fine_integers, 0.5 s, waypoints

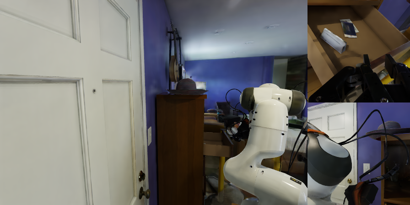R 691 90 -348, 52 73 -44, 85 -38 38, 31. Camera -623 96 101, 87 47 -13, 47 -88 -3
69118,9030,-34761,-18962,-15672,-14787,3054

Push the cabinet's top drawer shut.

70332,6343,-42419,-16901,-18512,-16306,3037
